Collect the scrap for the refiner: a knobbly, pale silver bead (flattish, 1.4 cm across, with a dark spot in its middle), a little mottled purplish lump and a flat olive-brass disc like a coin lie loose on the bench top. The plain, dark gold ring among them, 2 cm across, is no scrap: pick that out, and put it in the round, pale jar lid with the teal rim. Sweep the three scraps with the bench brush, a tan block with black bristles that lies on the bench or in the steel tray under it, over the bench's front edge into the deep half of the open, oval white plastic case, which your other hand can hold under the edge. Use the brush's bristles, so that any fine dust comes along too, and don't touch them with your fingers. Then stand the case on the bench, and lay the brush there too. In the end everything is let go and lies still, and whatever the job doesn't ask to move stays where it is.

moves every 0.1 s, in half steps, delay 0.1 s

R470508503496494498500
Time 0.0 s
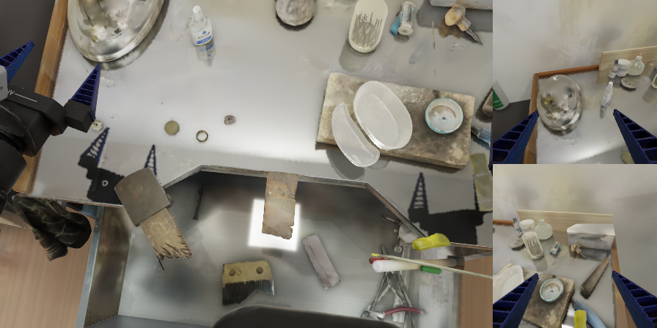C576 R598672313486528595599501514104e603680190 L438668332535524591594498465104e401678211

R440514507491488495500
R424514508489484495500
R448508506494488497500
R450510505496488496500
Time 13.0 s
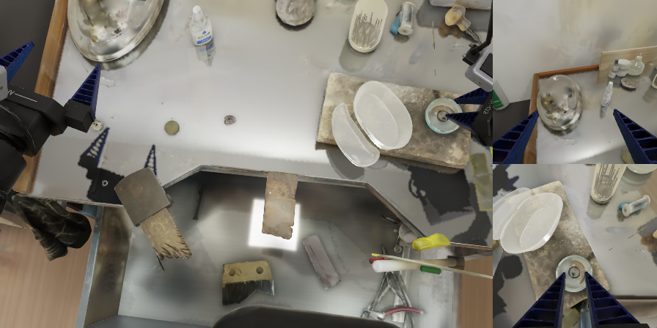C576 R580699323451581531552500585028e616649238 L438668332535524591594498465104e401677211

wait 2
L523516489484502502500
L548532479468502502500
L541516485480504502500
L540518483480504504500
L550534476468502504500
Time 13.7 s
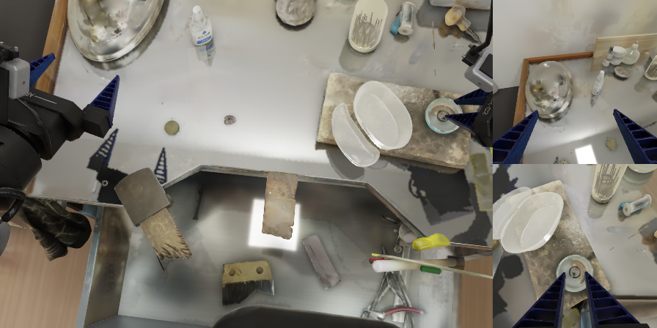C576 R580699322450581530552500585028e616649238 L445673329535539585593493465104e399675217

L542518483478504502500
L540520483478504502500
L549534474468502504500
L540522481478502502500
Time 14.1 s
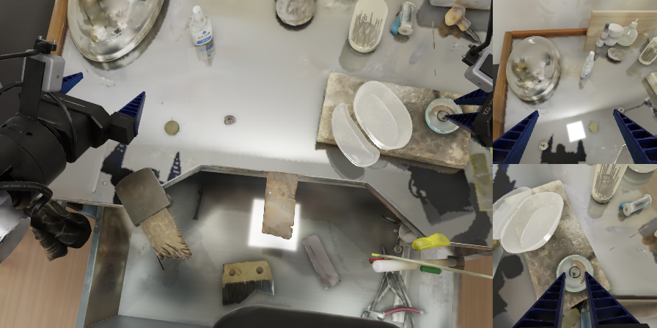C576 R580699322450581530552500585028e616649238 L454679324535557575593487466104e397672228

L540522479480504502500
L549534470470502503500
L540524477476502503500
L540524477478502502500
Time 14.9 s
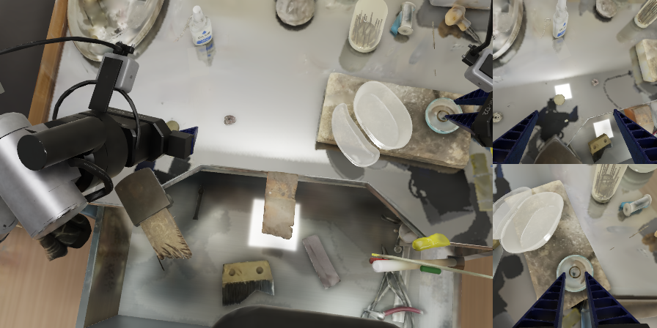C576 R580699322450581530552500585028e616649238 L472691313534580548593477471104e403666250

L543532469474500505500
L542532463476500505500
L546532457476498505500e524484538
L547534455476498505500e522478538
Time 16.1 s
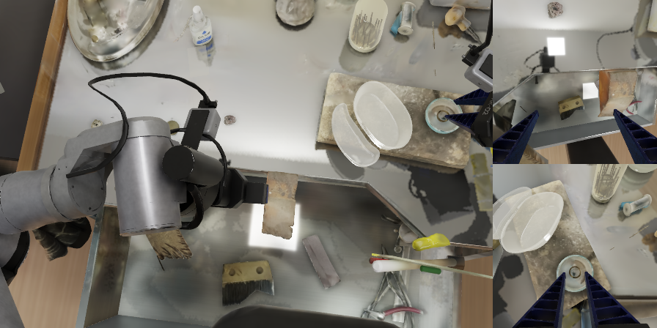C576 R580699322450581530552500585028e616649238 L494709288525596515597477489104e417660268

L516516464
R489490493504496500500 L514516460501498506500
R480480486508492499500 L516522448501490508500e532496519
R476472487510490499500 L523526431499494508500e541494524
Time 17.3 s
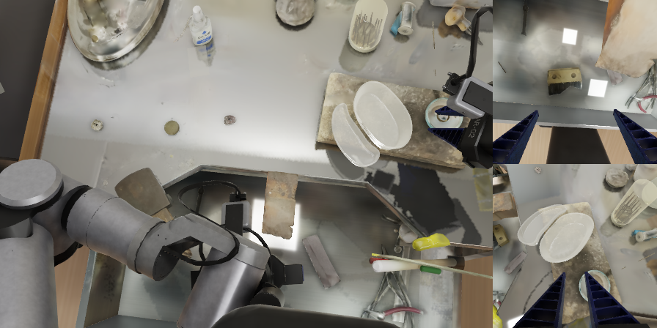C576 R569691315445578532538489592028e620649231 L502728258508599513599491507104e436664274

R481492488506492499494 L487546491492496503500e493480511
R476494485508490499494 L479558514494494503500
R474496483510490501500 L473570511492492505500
R485496490508494501500 L483546506494496503500
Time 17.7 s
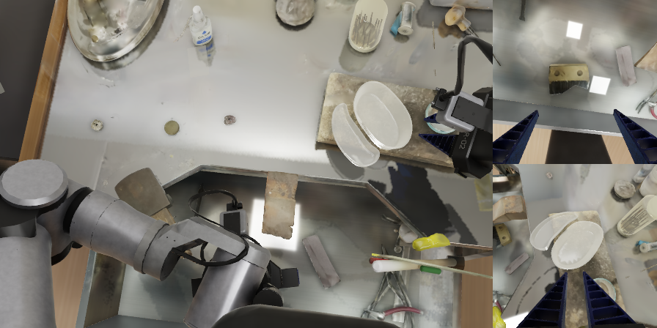C576 R565690311443576532532485593023e621650229 L500739256506599508599493511104e435664274

R483502490506492499500 L483546510494498503500
R477504489508490499500 L486556516492498501500
R474508487508490499500 L482558518492496503500
R485506490506494499500 L487538513
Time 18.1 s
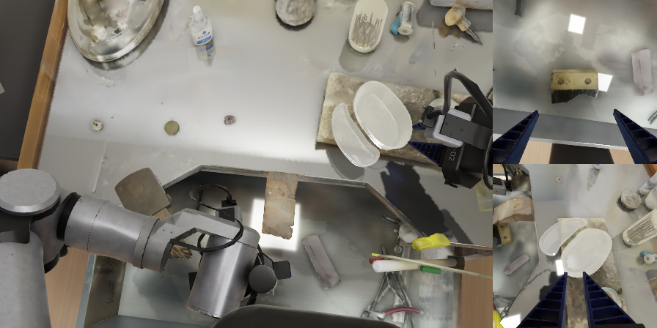C576 R561691309442575532526480594023e621651226 L498749259505600504599495512104e432666271

R489504495506496499500 L497532508496502502500
R490504497e495516494 L503532506496504504500
R490504497504496502500e494516497 L507528505496502504500
R492502497 L506522503496504502500
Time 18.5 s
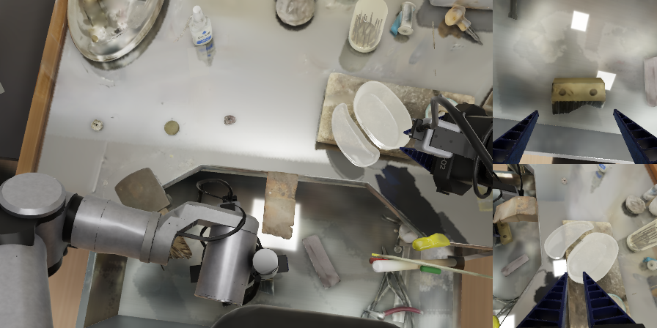C576 R558693307441574532523477595023e621653225 L497756261502600501599498511104e433668270

R494502499 L505518506
R494500501502498500500 L504516504
R496500500 L502514502498502502500
R496502498 L502514502
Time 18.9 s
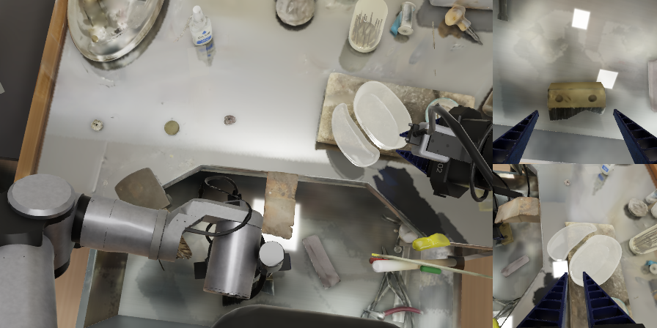C576 R557693307440573532522477595023e620655224 L498760262501600499600499510104e435669270

R496502498504498500500 L504514502
R496502498 L504512502498502502500
L502508500
R498496502 Le499508494
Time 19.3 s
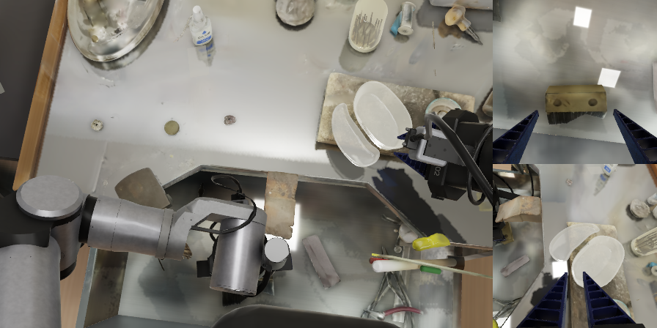C576 R556694306440573532521476595023e620655224 L498762262500600498600500508104e437670270

R498496502 Le495508492
R498496504
hold
hold
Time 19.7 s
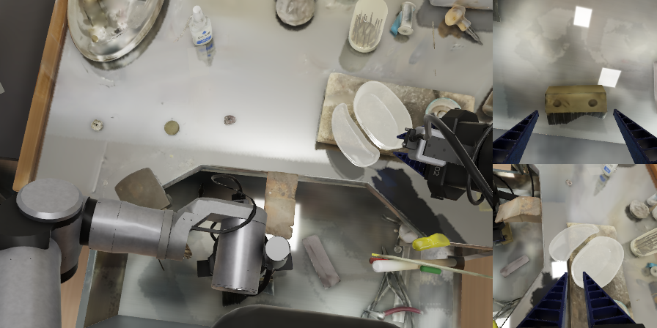C576 R556694306440573532521475595023e620655224 L498762262500600498600500508104e437671269

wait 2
R494512505 L500512498504498500500
R491524507 L499526494508498499500
R487536506 L499536488
R487542506 L499542492
R488536503 L500536498
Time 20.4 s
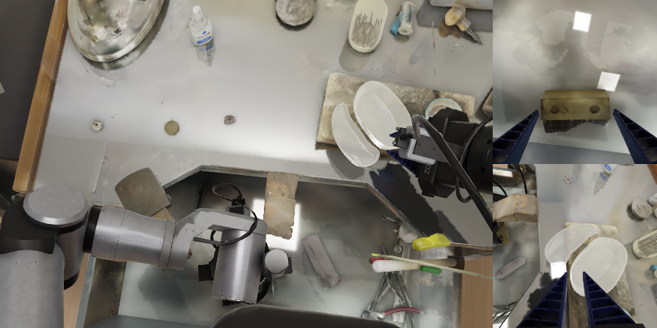C576 R554698308440573533521474594023e619658225 L499768261500600502600500509104e437674267

R492530503 L498528498
R494518503 L500516498
R496512498 L500508498
R500504498500500500478 L502504498500500500460
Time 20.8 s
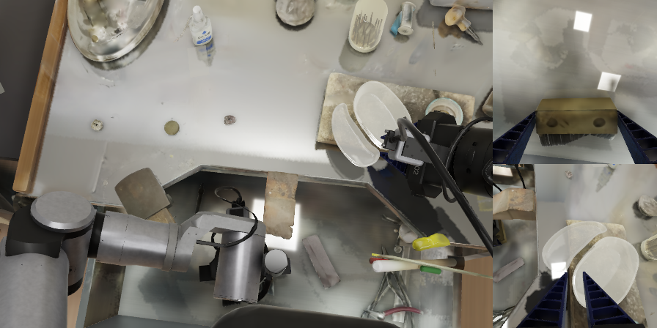C576 R552703309440573533521475594023e617660225 L498773261500600502600500509104e438676266

R500504498500500500478 L500502500500500500460
R500502498500500500491 L500500498500500500460
R502502498498498500493 L500500498500500500460
R502504498498498500493 L500502500500500500460
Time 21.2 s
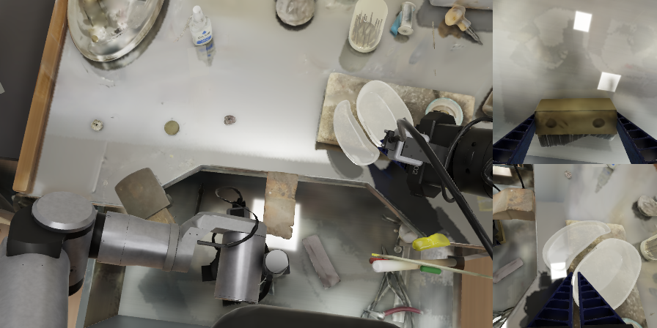C576 R552703309440572533521474594009e617660225 L498773261500600502600500509097e439676266

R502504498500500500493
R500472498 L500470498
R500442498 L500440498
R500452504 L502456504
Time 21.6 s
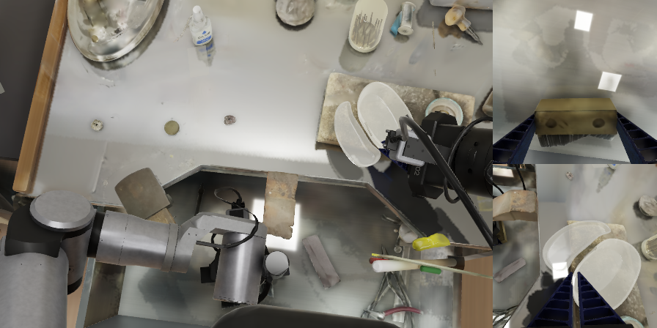C576 R552701308439573532521476595009e618660225 L498769260499600501600501509089e438675266

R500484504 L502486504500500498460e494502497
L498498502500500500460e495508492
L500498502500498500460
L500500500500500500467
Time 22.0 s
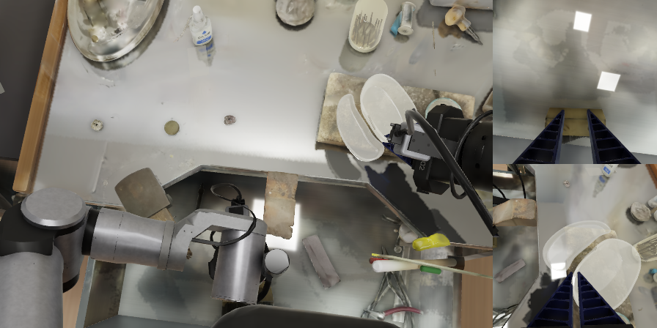C576 R553697309440572533521474594009e618657226 L498766261500600502600500509033e437674267

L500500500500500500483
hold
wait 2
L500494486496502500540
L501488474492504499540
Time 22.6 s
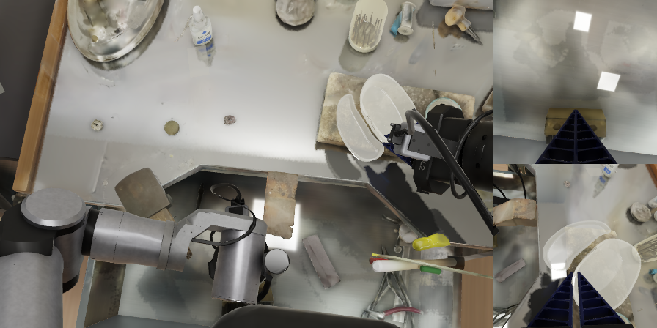C576 R552696309439572533521475594009e618657226 L498766260500600501600500509006e437674267

L503488473494506499540
L500494480496504500540
L500498482494504501540
L500500482494504501540
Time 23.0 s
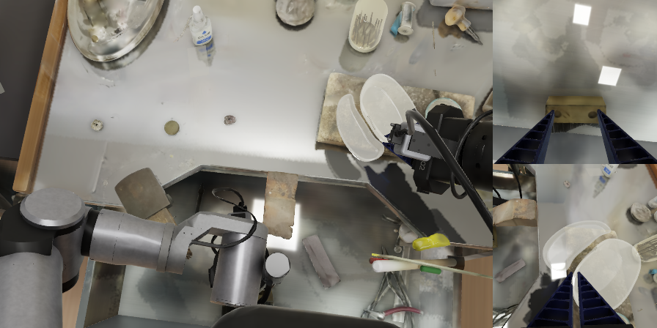C576 R552696309439572533521475594009e618657226 L499764256500600497600500506068e437674267

L500502484496502500527
L500502484496502500512
L500500482496504498500
L500500486
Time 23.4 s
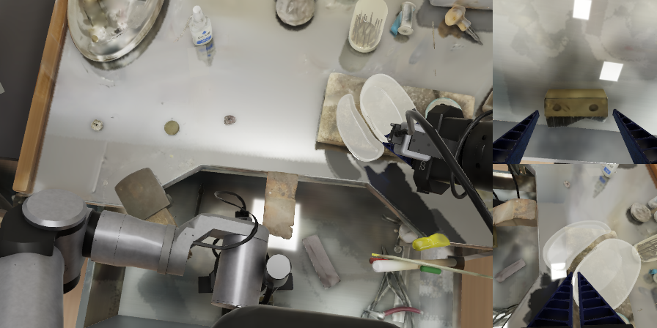C576 R552696309439572533521475594009e618657226 L499764253500600494600500504102e437675266

L499500492
hold
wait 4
L500508500498498500500
L500514500
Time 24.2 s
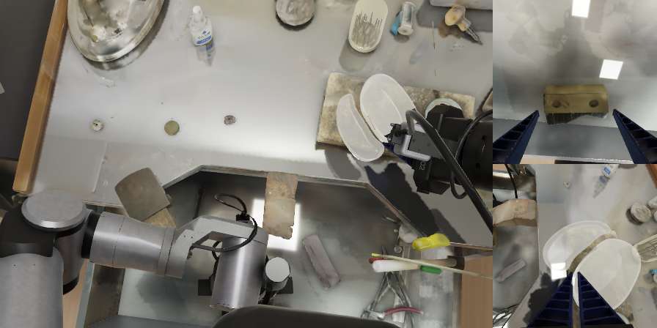C576 R552696309439572533521475594009e618657226 L499764251501600493600500503102e437675266

L500528500
L502538500
L500534500
L500526500
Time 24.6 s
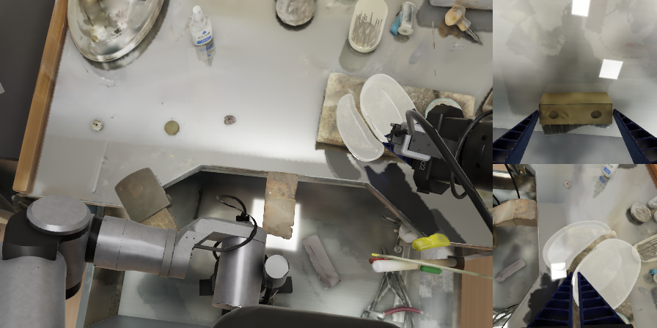C576 R552696309439572533521475594008e618657226 L499770252501600492600500504102e437677264

L502516498
L500510498
L502504500498500502460
L502502500498500502460
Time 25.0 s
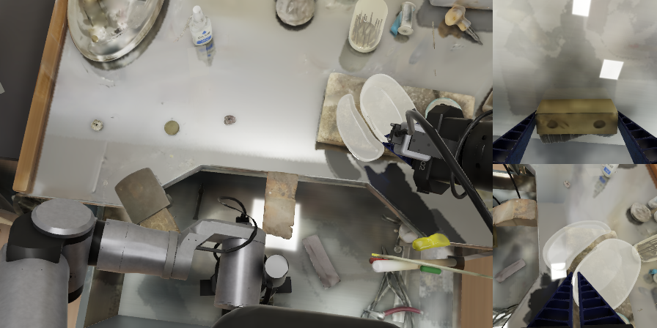C576 R552696309439572533521475594008e618657226 L499773251500600492600500504099e438678263

L502500500500500500460
L500500500500500500460
L500500500500500500460
L498470500
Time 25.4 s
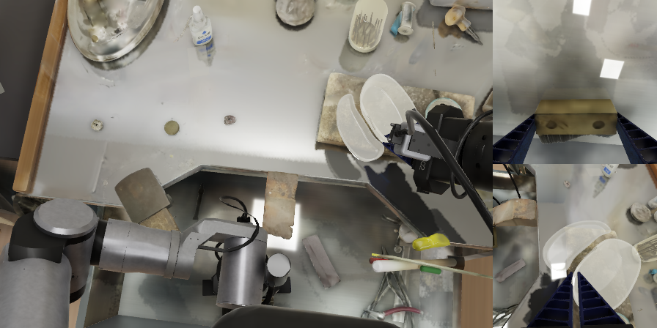C576 R552696309439572533521475594008e618657226 L499773251500600492600500504097e439678264

L500440500
L504456504
L504486502e496502496
Le497506492
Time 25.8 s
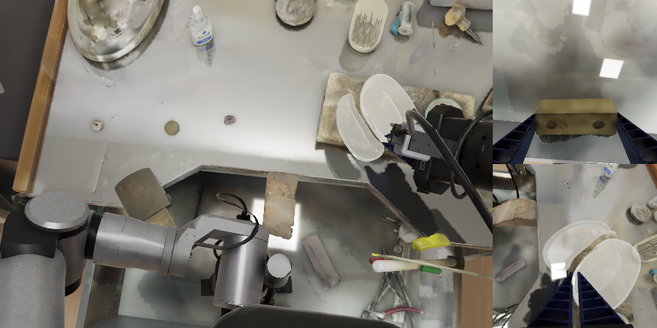C576 R552696309439572533521475594008e618657226 L499766251500600492600500504097e437676265

hold
hold
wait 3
L492470505502496498490
L485442506502492496490
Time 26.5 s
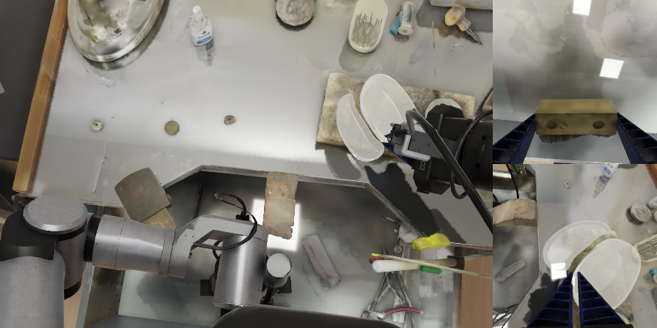C576 R552696309439572533521475594008e618657226 L498764251500600492600500505097e436676265

L483430508502492496490
L490456503
L498456504
L500440504502498500490
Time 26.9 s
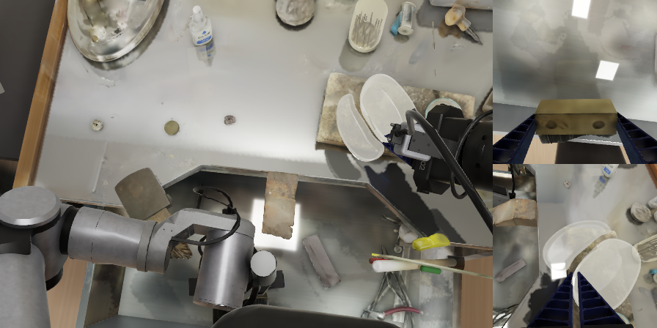C576 R552696309439572533521475594008e618657226 L495753252502600492600499509097e430671267

L505432511506498497490e497482512
L505432511506502499490e504478518
L508430515508502499490
L510430519510502499490
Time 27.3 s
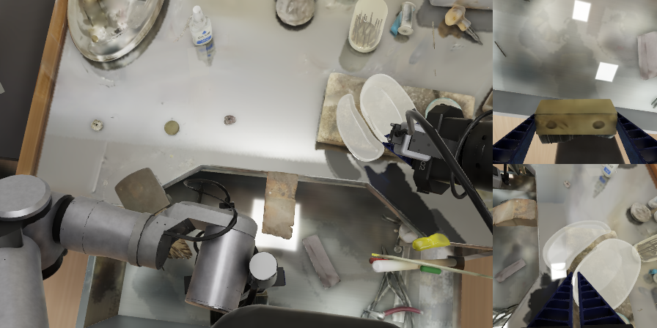C576 R552696309439572533521475594008e618657226 L496740254502600496600498509097e431667270

L509434523510504501490
L509434527510506501490e523440540
L511432529510506501490e523428542
L506460521508504501490
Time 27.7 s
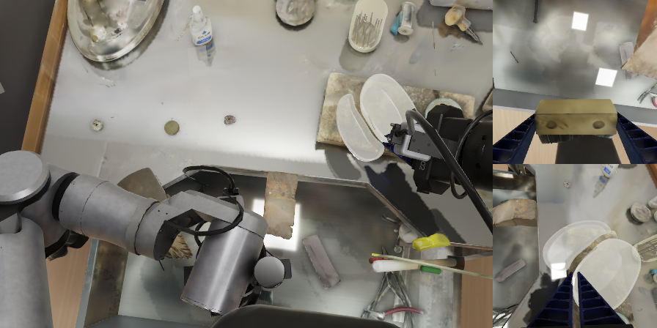C576 R552696309439572533521475594008e618657226 L497726259501600502600499507097e434658277

L503466528510504501490
L498456540512506501490e502434522
L500448550514508500490e501420524
L494456557516508500490
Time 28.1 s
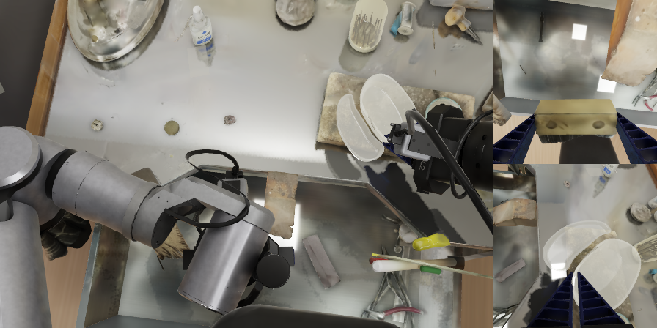C576 R552696309439572533521475594008e618657226 L498717266501599510600499503097e436647281

Re506490499 L492464559516508500490
Re506490499 L491464563518508500490
L494478539512504499490e490452503
L492482539510504499490e484452502
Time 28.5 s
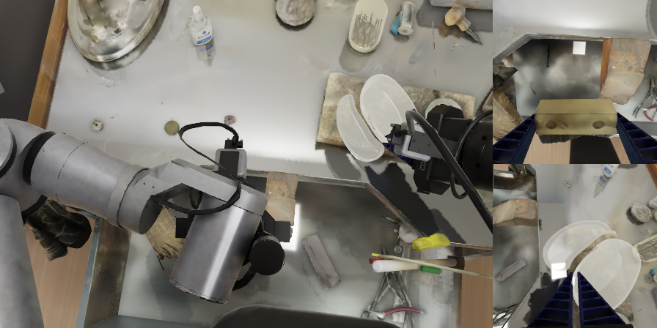C576 R552696309439573533520475595008e619656226 L496709277502598521600499496097e433638282

L486480556514510500490
L486476570516508500490
L485480568516506500490
L486482570518506498490
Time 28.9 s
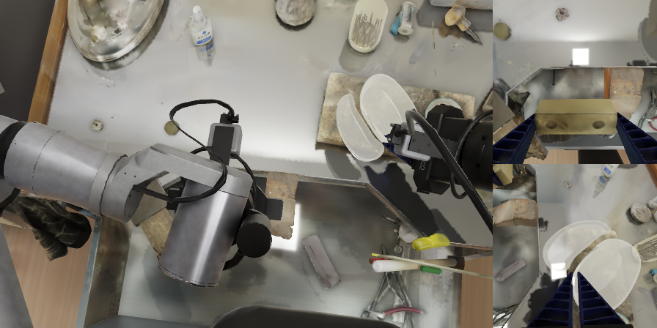C576 R552696309439572533521474594008e619656226 L493705289503595531599500490097e429631282

L485484568518508498490
L489490545510504501490
R474498487498504500493 L489494545510504501490
R449494473496506500493 L487490562516508498490
